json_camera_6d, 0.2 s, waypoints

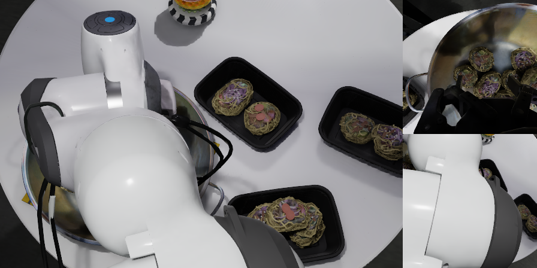R -133 73 1099, -3 65 76, -80 -47 37, 88. Camera 1105, 0 -47 -88
{"arm": {"position": [-0.133, 0.073, 1.099], "rotation": [-0.598, 0.595, -0.538, -0.801, -0.472, 0.369], "gripper": 0.088}}

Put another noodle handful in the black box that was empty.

{"arm": {"position": [-0.146, 0.106, 1.121], "rotation": [-0.593, 0.592, -0.546, -0.804, -0.470, 0.364], "gripper": 0.088}}
